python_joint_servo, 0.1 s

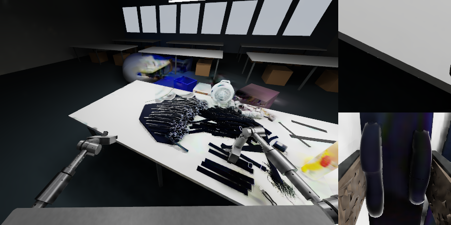R joints 114 -83 -85 -67 28 89 -50, 533 -450 12, 1 0 -100, 82 -57 1, 35. L joints 76 110 -96 -84 8 45 -14, 670 444 108, 75 -1 -67, -1 -100 0, 78. Torso joints 312. Base. Camera 79 -2 801, 79 -1 -61, -1 -100 0
right.servo_j([1.987, -1.448, -1.483, -1.170, 0.495, 1.547, -0.869])
right.gripper.move(0.035)
left.servo_j([1.325, 1.922, -1.682, -1.461, 0.132, 0.778, -0.250])
left.gripper.move(0.078)
torso.move(0.312)
base.move(0.000, 0.000, 0.000)

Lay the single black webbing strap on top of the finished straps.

right.servo_j([1.986, -1.448, -1.481, -1.171, 0.497, 1.545, -0.871])
right.gripper.move(0.020)
